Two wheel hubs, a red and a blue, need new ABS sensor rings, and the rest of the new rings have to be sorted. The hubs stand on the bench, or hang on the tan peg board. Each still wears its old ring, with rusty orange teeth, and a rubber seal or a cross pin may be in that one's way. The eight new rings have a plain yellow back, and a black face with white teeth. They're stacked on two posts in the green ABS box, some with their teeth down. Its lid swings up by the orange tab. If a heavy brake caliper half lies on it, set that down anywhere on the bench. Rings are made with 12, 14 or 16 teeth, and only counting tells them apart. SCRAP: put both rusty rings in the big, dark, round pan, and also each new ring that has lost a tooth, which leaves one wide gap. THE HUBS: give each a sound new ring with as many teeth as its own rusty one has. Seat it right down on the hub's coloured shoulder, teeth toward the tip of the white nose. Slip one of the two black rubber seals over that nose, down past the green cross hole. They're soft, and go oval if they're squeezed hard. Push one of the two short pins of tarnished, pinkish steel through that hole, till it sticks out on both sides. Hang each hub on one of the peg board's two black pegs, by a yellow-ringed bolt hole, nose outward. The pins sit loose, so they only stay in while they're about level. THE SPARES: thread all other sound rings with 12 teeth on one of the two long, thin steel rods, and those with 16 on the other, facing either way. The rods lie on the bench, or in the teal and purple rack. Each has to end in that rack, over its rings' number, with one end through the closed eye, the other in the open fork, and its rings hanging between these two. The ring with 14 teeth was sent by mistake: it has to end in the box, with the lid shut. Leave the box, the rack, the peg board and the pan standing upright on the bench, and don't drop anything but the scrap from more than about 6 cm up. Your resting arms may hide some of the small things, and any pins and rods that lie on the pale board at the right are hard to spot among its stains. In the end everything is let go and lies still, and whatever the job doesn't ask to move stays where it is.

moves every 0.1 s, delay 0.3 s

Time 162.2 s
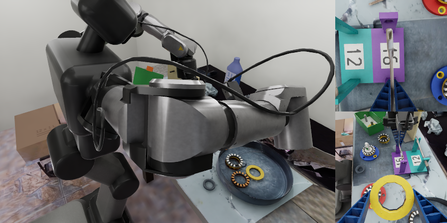C538 R541610378471564571592500538064e504547304 L528642435515594470411500454005e464555485

L502475501e497501504
R490497515502500502490 L487482510494498496496
R481495530503500505490 L474483521489496493496
R471492544505498507490 L460486535484494490496
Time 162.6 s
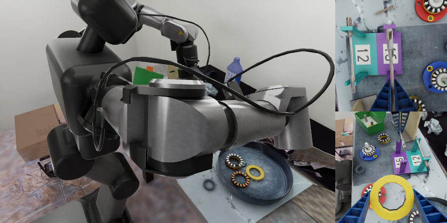C538 R541610378471564571592500538064e504547304 L528629436515594470411500455005e460551487

R466490553506498507490 L452487539481494487496
R463489556506498507490 L447493544480493486496e396528549
R462489555506498508490 L447498543479492486496e395530529
R469491544505498506490 L457501536483493490496
